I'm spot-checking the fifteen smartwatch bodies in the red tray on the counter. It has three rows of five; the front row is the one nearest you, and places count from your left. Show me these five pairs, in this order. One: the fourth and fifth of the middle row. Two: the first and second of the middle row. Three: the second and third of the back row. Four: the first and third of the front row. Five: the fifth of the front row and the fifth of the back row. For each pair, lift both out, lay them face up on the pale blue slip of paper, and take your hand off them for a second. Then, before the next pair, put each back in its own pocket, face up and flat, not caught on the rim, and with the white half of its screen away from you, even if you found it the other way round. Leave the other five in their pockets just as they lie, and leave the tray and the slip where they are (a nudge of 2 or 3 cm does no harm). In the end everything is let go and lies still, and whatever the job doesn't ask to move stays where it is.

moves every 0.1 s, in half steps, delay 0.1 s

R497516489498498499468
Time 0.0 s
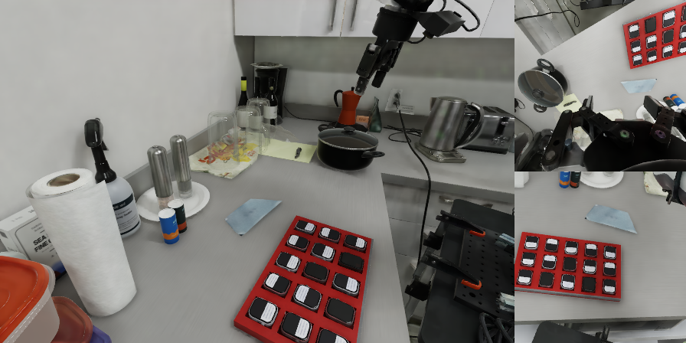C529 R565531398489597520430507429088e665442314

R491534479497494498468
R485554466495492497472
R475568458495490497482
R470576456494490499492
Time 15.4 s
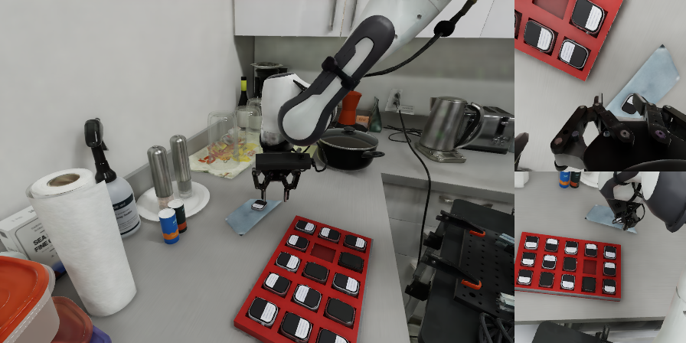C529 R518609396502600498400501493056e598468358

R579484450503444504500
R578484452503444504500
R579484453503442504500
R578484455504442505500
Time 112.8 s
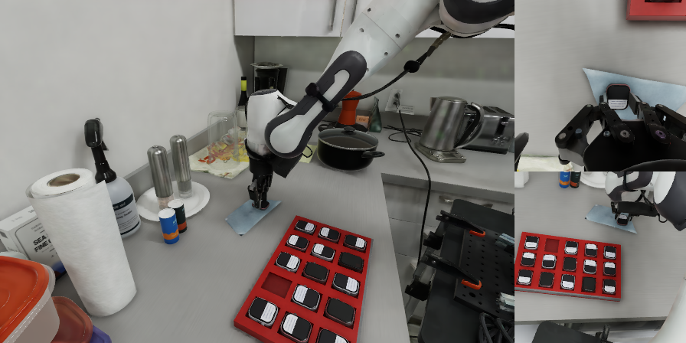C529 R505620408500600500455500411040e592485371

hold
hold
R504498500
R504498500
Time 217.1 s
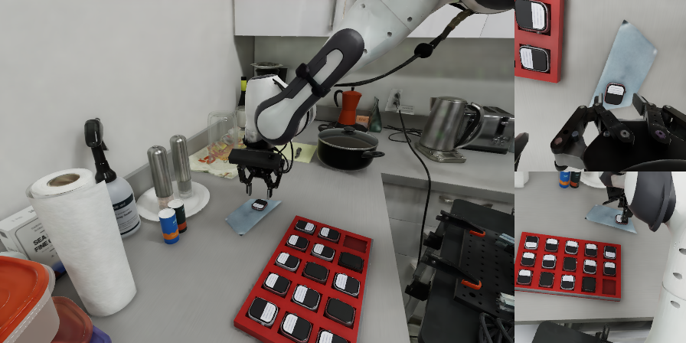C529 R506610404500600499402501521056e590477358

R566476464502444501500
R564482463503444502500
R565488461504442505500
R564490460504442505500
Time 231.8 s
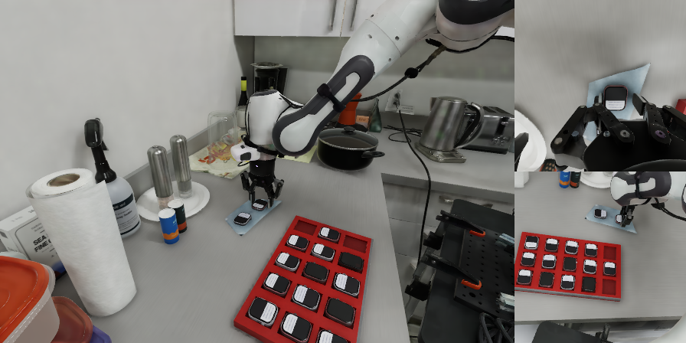C529 R505621408500600499589499455056e599489381

hold
R503496502
R504496500
R505498498
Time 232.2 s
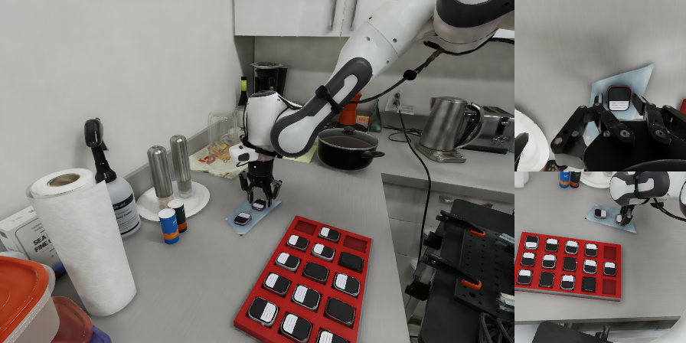C529 R504621409500600500589500455056e598490381

R505498498
R505498498
R505498498
R505498498
R505498498
R503498499500500500460
R500500500500500500460
R500500500500500500460
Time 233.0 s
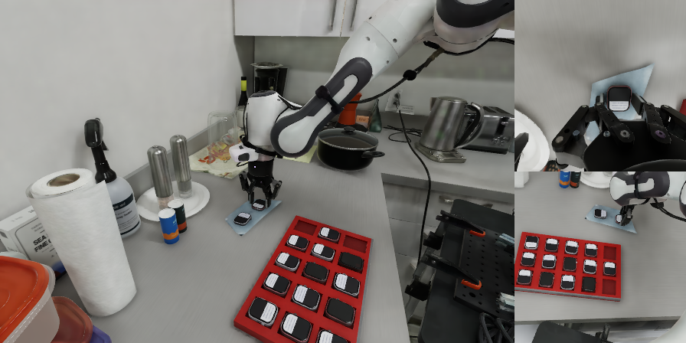C529 R504621409500600500589500454047e598490381

R500500500500500500460
R500500500500500500460
R500500500500500500460
R500490500500500500460
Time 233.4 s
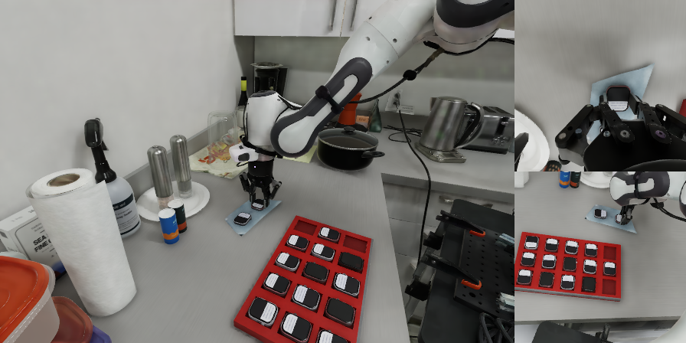C529 R504621409500600500589500454040e598490381

R500480500
R500460500
R500440500
R516432488498514499490
R532430472497530498490
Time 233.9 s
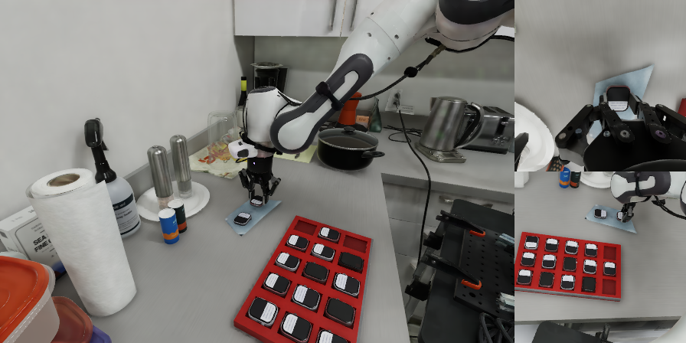C529 R503618410499600502589501454040e599488380

R556438453495542497490
R573444440494546499490
R585458435494550499490
R590470434496550500490
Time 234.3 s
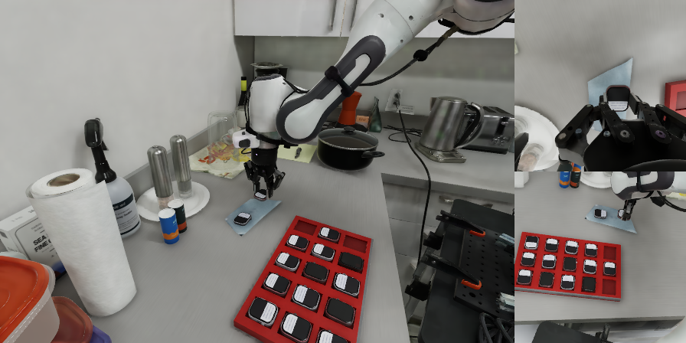C529 R509610405501600502576501435041e602478377

R595480434496552503490
R595486434496552503490
R594486436496552503490
R593484437499552502490
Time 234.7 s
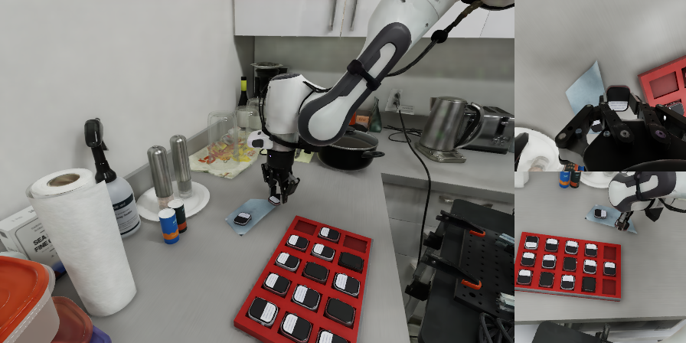C529 R519609398501600501560500420041e606470373

R590482438499552502490
R588482437499554502490
R585482435499554502490
R584482437501552503490
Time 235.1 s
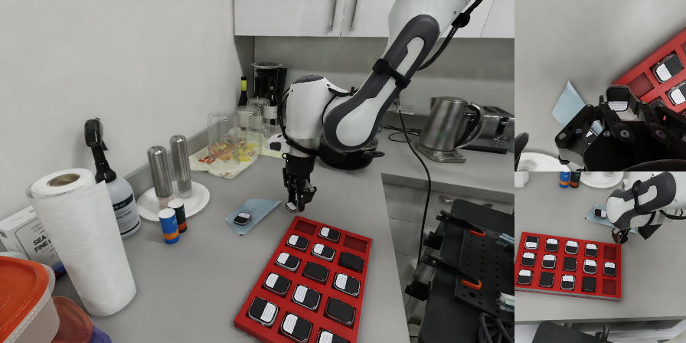C529 R533609389501600499534499406041e611462367

R583482439501552503490
R583482439501552503490
R584482440501552503490
R583482441501552503490
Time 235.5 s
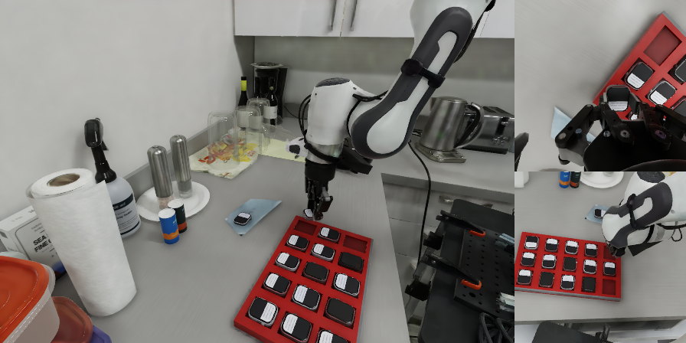C529 R544609380501600499509499400040e614457361

R582482440501552503490
R582482440502552501490
R578490443502552501490
R571496448501548503490
